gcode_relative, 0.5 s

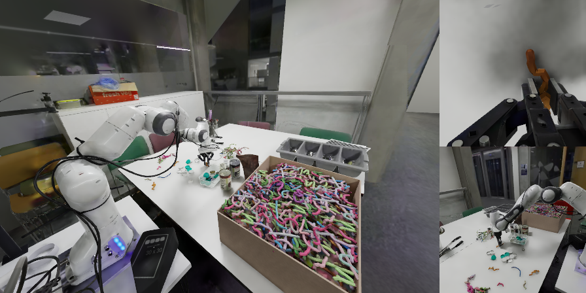R 699 171 15, -2 -1 -100, -83 55 1, 16. Camera 6 -647 641, 66 63 -41, 66 -74 -7

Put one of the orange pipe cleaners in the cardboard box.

G91 G1 X-15.3 Y-81.6 Z106.6 A0.0 B0.0 C0.0 S0.3
